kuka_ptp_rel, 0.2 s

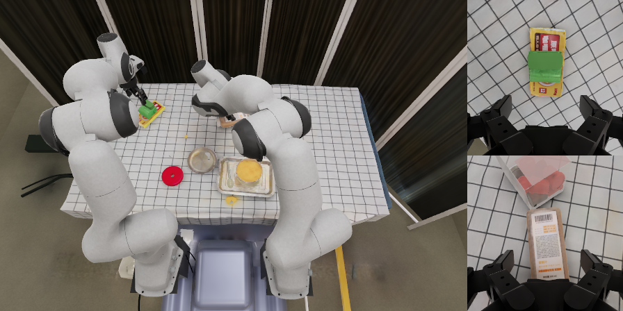R joints 25 42 2 -88 -27 120 77, 637 -21 81, 6 -39 -92, -98 -18 1, 85. L joints 17 29 -3 -99 2 127 2, 645 416 150, -1 -1 -100, -56 -83 1, 85. Camera -155 -32 1107, 47 0 -88, 2 -100 1

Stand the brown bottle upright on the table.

R: PTP_REL {A1 0.16, A2 0.11, A3 -0.26, A4 -0.40, A5 -0.03, A6 0.62, A7 -0.13}
R: GRIP(84.7)
L: GRIP(84.9)
